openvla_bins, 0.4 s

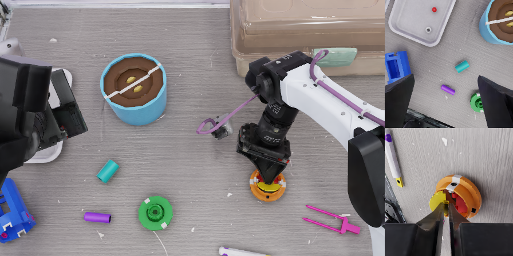R 152 99 836, -29 77 57, 13 -56 82, 8. L -246 -2 673, -24 -26 94, 93 -35 14, 90. Camera 856, -4 -42 -90

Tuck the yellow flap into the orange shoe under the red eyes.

128 128 130 128 128 128 4 128 128 128 128 128 128 255
